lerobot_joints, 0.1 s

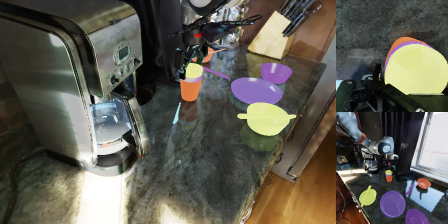R joints 0 20 -1 -106 0 127 0, 635 -4 96, -1 -1 -100, 0 100 -1, 88. Camera 267 532 428, 52 -60 -61, -75 -67 1
{"j1.pos": 0.2, "j2.pos": 19.8, "j3.pos": -0.6, "j4.pos": -105.7, "j5.pos": -0.3, "j6.pos": 126.8, "j7.pos": -0.5, "grip.pos": 100}

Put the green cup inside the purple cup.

{"j1.pos": 0.2, "j2.pos": 18.9, "j3.pos": -0.6, "j4.pos": -105.9, "j5.pos": -0.3, "j6.pos": 126.1, "j7.pos": -0.4, "grip.pos": 100}
